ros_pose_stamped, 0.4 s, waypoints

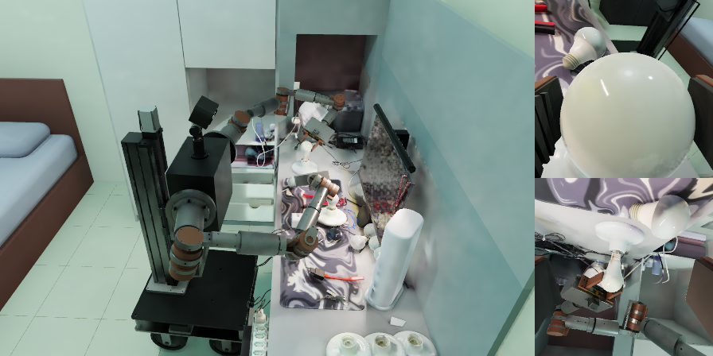R 499 230 143, -9 85 -52, -97 -19 -14, 72. L 481 521 144, -52 -72 -46, -85 40 34, 61. Base. Camera 487 -1271 1157, -10 82 -56, 99 12 0
right_pose: {position: {x: 0.4995, y: 0.2300, z: 0.1432}, orientation: {x: -0.694, y: 0.528, z: 0.337, w: 0.356}}
right_gripper: {position: 0.0716}
left_pose: {position: {x: 0.4814, y: 0.5215, z: 0.1440}, orientation: {x: 0.528, y: -0.670, z: 0.142, w: 0.502}}
left_gripper: {position: 0.0605}
base: {forward: 0.0000, left: 0.0000, turn_left: 0.000}

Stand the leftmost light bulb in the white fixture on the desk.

right_pose: {position: {x: 0.5001, y: 0.2307, z: 0.1430}, orientation: {x: -0.694, y: 0.529, z: 0.336, w: 0.356}}
left_pose: {position: {x: 0.4814, y: 0.5215, z: 0.1380}, orientation: {x: 0.533, y: -0.675, z: 0.137, w: 0.491}}
left_gripper: {position: 0.0548}
base: {forward: 0.0000, left: 0.0000, turn_left: 0.001}
